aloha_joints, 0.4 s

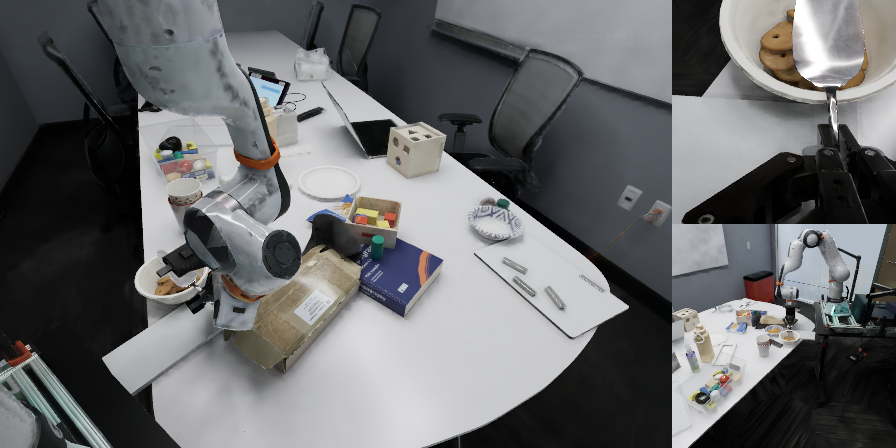R joints 10 32 0 -144 94 135 6, 347 184 55, -2 70 -71, 100 2 -1, 8. Camera 93 -330 639, 65 46 -61, 60 -80 3
[0.167, 0.559, 0.000, -2.507, 1.635, 2.362, 0.101, 0.09]

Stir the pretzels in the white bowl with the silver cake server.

[0.167, 0.559, 0.000, -2.507, 1.635, 2.362, 0.087, 0.00]
